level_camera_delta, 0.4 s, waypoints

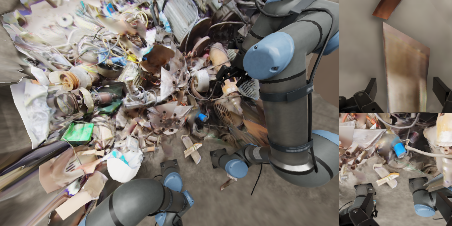R 312 476 166, 2 89 -46, 100 0 4, 88. L 100 902 -594, 0 100 2, -82 -1 57, 80. Camera 913, 9 99 8, 100 -9 0

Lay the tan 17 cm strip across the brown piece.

R500500500500500500500 L500500500499500500457
